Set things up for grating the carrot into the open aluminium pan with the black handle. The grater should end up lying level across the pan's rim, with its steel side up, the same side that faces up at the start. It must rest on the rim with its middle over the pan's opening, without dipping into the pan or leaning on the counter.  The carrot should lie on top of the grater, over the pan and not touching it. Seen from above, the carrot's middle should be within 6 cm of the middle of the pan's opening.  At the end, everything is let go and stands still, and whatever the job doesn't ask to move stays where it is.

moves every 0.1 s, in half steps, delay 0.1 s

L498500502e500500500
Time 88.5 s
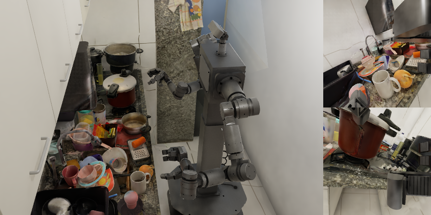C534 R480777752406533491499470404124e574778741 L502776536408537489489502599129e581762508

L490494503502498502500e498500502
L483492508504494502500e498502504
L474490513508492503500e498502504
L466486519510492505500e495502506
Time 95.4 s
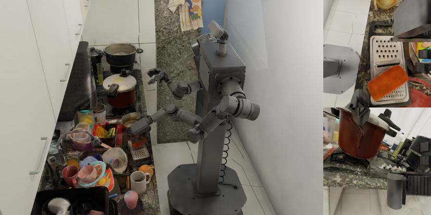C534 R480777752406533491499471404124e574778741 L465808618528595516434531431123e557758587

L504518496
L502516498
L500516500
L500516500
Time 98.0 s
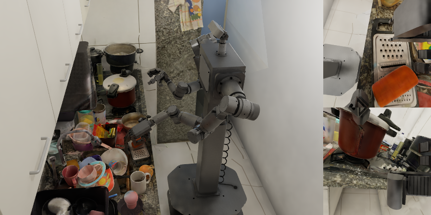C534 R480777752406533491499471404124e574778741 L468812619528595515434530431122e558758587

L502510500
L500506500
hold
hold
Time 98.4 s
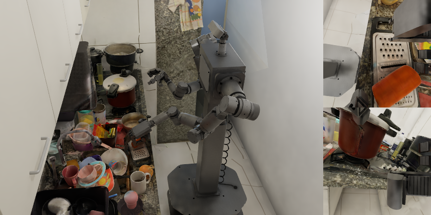C534 R480777752406533491499471404124e574778741 L467813619527595515434530431122e558758587

hold
L500498500
L500494500
L498498500
L496502498
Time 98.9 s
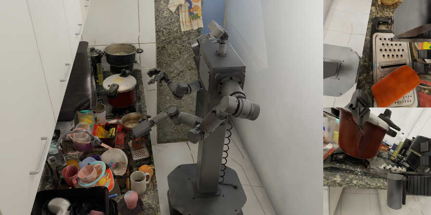C534 R480777752406533491499471404124e574778741 L467812619527595515434530431122e558758587

L498504498
L498508500
L498506500
hold
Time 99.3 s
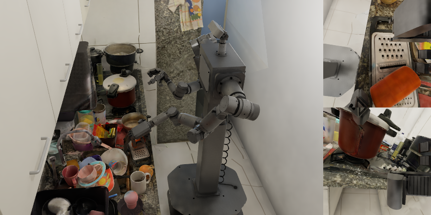C534 R480777752406533491499471404124e574778741 L467814619528595515434530431123e558758586

hold
hold
L506500501498504500500
L512502499498506500500
L526502499498508498500
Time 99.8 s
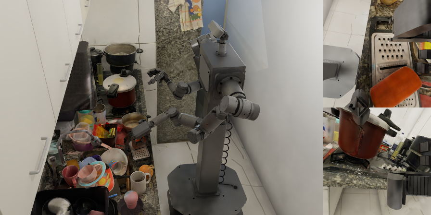C534 R480777752406533491499471404124e574778741 L469814619528595513432529433123e560761585

L536500500498510498500
L538500502502510498500
L540500500502512498500
L530500499500508498500
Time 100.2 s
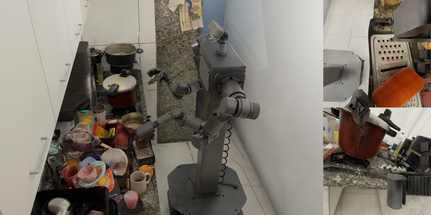C534 R480777752406533491499471404124e574778741 L476813619530595511427530438123e564765581

L522502498500506498500
L508510497502504516500
L496522496503500532500
L499526492499500532500
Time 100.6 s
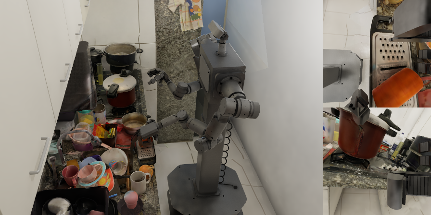C534 R480777752406533491499471404124e574778741 L478816619517598514423521440124e569768575

L501520494501500528500
L502514496500502520500
L502506496497502510500
hold
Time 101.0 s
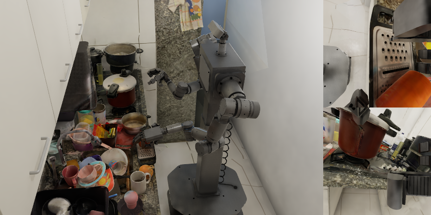C534 R480777752406533491499471404124e574778741 L478819618505599513420512441124e570770571

hold
hold
hold
L500500500500500500463
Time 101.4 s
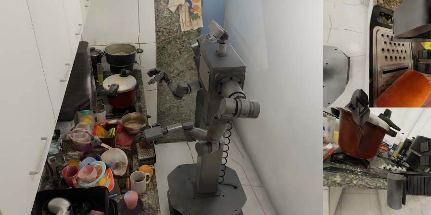C534 R480777752406533491499471404124e574778741 L478819618505599513420512441117e570770571

L500500500500500500463
L500500500500500500486
L500500500500500500487
L500502500500500500487
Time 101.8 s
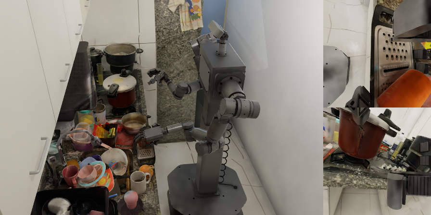C534 R480777752406533491499471404124e574778741 L478819618504599513420512441111e570770571

hold
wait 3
L500492498
L500486496
L503480494
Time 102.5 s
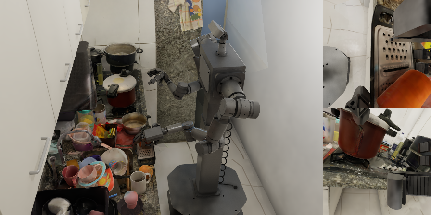C534 R480777752406533491499471404124e574778741 L478818618505599513420512441111e570770571

L505472492
L503484494
hold
hold
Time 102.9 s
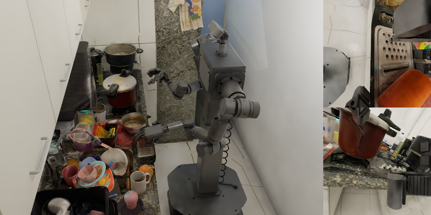C534 R480777752406533491499471404124e574778741 L479814616505599513420512441111e571771569

hold
hold
L498494496
L497490492
L496480483500502500490
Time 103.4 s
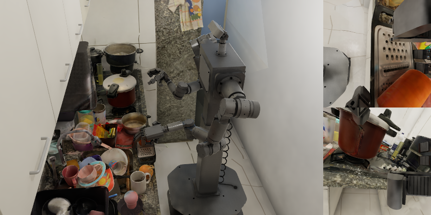C534 R480777752406533491499471404124e574778741 L479813616505599513420512441111e571771567

L494472477500504502490
L494458477502512502490
L496448481500518502490
L493440505500524504490
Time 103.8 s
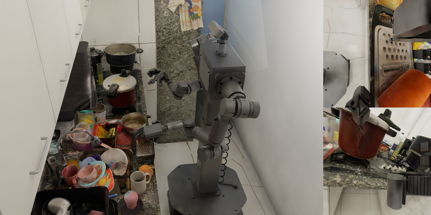C534 R480777752406533491499471404124e574778741 L478805611505599512416511447110e571772560

L493442527500530504490
L487450551500534504490
L479462564499536506490
L474472576500530504490
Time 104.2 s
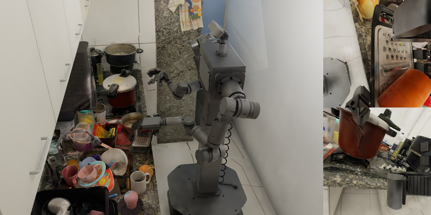C534 R480777752406533491499471404124e574778741 L475794621505599511405508470110e566770556

L470478579498522504490
L467484587500510502490
L462488589
L463492587
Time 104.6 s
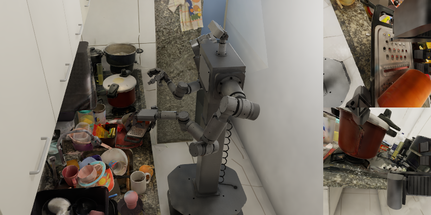C534 R480777752406533491499471404124e574778741 L468792638504600509403506478110e559766565

L463500581
L464504577
L467510569
L469512561
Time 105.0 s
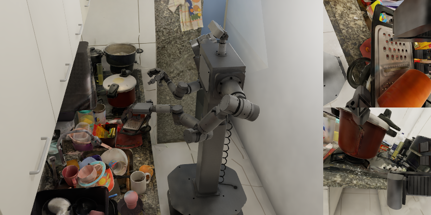C534 R480777752406533491499471404124e574778741 L460794656504599510403506478110e552755583

L472516555
L480528534
L488530523
L492520515
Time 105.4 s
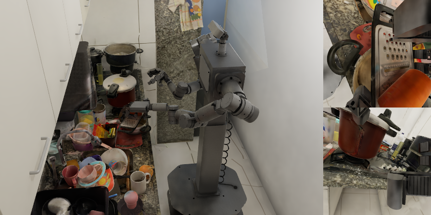C534 R480777752406533491499471404124e574778741 L456800664504599510403507478110e548745594

L495510506
L498506500e500496504
Le500506496
hold
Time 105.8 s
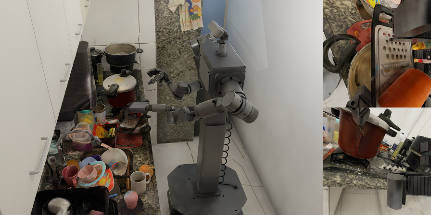C534 R480777752406533491499471404124e574778741 L455800665504600509402505479109e547740597

hold
hold
hold
L500500500500500500522
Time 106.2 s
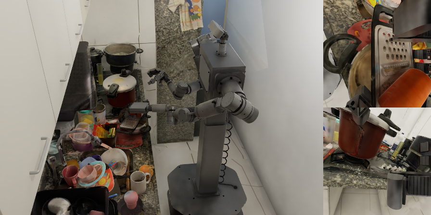C534 R480777752406533491499471404124e574778741 L456800664504599509402506479109e547741597

L502500498500500500522
L502500500500500500517
hold
hold
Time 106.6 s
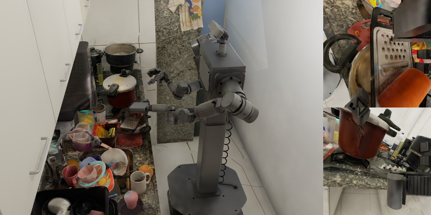C534 R480777752406533491499471404124e574778741 L456801664504600509403506479119e547741597

hold
hold
L498496500
L496492500
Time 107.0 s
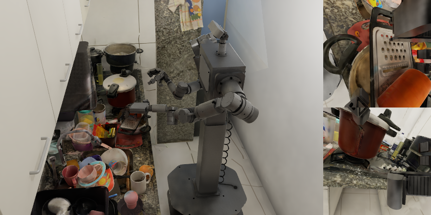C534 R480777752406533491499471404124e574778741 L455799664503600509402505479119e548742596

L498476500
L500460500
L506430497
L509402489
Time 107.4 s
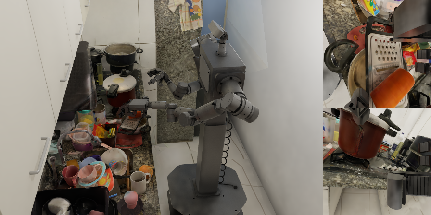C534 R480777752406533491499471404124e574778741 L455786663502600507402504479120e552749592

L527406451
L549412421
L564452392506500497500
L571478379
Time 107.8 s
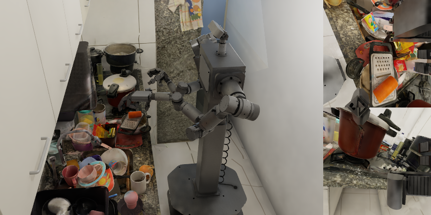C534 R480777752406533491499471404124e574778741 L465769644502600509402504479120e561762581

L569498385
L559502398
L540502428
L525506452
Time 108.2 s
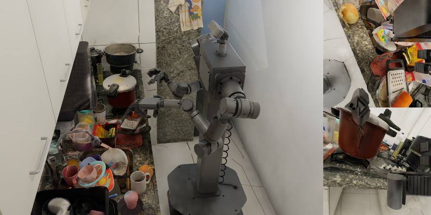C534 R480777752406533491499471404124e574778741 L475770626503600509402505478120e568770568

L514502477
L505502494e508502501
hold
hold
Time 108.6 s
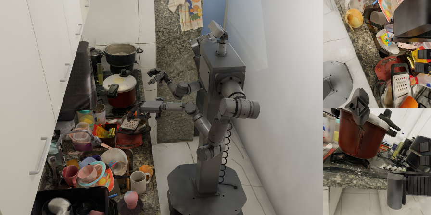C534 R480777752406533491499471404124e574778741 L477770623503599510402505479120e570771564

hold
hold
hold
hold
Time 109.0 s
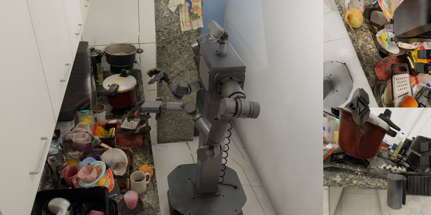C534 R480777752406533491499471404124e574778741 L477770623503599510402505479120e570771564

hold
hold
hold
hold
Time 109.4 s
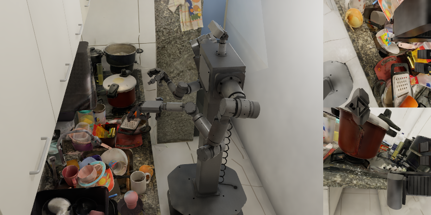C534 R480777752406533491499471404124e574778741 L477770623503599510402505479120e570771564

hold
hold
hold
hold
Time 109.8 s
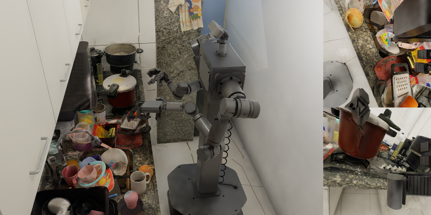C534 R480777752406533491499471404124e574778741 L477770623503599510402505479120e570771564

done
